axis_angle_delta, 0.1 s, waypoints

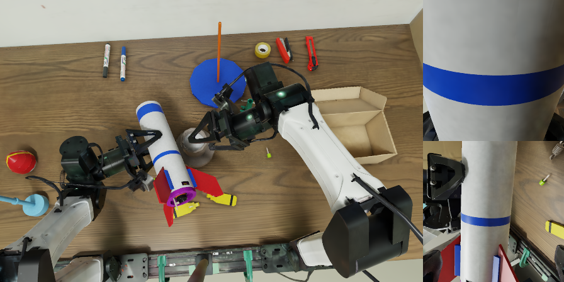R 271 -20 231, -14 86 -48, 7 -48 -88, 84. L 293 95 182, 40 -91 -15, -24 5 -97, 69. Camera 54 -25 835, 34 -2 -94, -7 -100 0

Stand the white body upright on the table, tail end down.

right position: 0.0 0.0 0.1; rotation: 0.45 -0.85 0.28 0.2
left position: 1.8 -4.2 2.3; rotation: -0.27 -0.78 -0.56 10.8; gripper: 2.8
